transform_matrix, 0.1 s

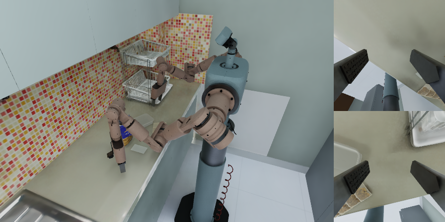R 513 -226 115, 23 -12 -97, -19 -98 8, 82. L 424 418 117, 0 0 -100, 68 -74 0, 82. Camera -70 995 951, 31 -76 -56, -93 -38 0
right matrix: 0.955 -0.189 0.229 0.513 -0.165 -0.979 -0.119 -0.226 0.247 0.076 -0.966 0.115; gripper: 0.082
left matrix: 0.736 0.677 0.003 0.424 0.677 -0.736 -0.002 0.418 0.001 0.004 -1.000 0.117; gripper: 0.082

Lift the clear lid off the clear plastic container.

right matrix: 0.935 -0.267 0.236 0.519 -0.244 -0.962 -0.119 -0.216 0.259 0.054 -0.965 0.114
left matrix: 0.735 0.678 0.005 0.424 0.678 -0.735 -0.003 0.418 0.001 0.006 -1.000 0.117
